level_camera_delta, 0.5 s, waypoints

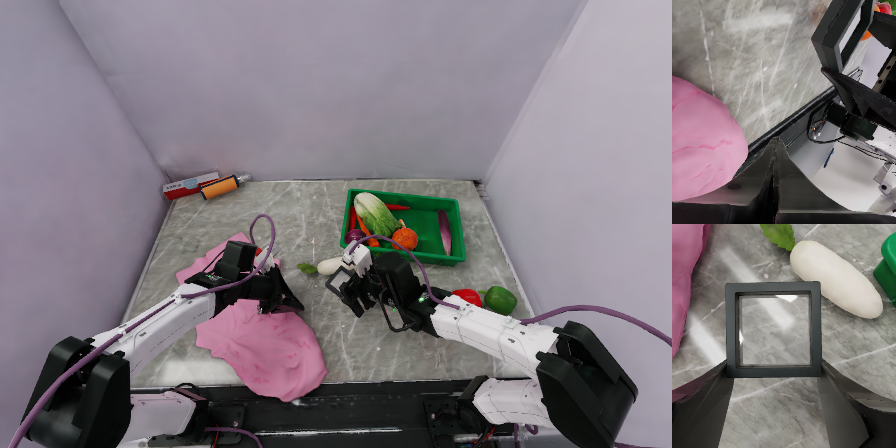R 45 718 352, -65 56 52, 62 -2 79, 68. L -87 706 304, 74 64 22, 63 -77 12, 0. Camera 823, 0 79 62, 100 -1 0

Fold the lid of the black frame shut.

R510481489492500493489 L500500500500500500500
